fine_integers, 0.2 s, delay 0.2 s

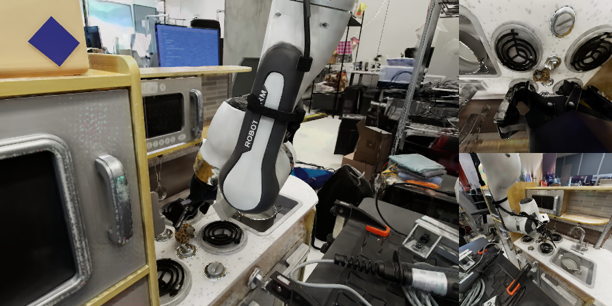R 660 40 137, 42 4 -91, -8 100 1, 88. Camera 221 402 533, 61 -70 -35, -74 -67 4
65974,4028,13746,-1036,27069,329,8820

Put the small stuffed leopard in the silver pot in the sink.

67489,3672,11413,-1490,26982,358,8820
